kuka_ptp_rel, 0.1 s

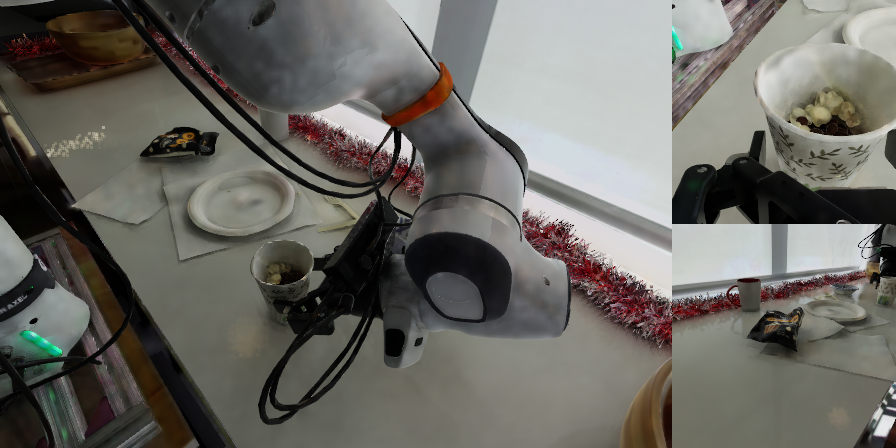R joints -48 39 -4 -98 18 75 13, 314 -257 70, -34 83 -44, 93 36 -3, 88. Camera 132 -534 494, 52 53 -68, 73 -68 3

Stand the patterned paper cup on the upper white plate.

PTP_REL {A1 -0.03, A2 -0.09, A3 -0.05, A4 -0.14, A5 0.16, A6 0.14, A7 0.01}
GRIP(87.4)
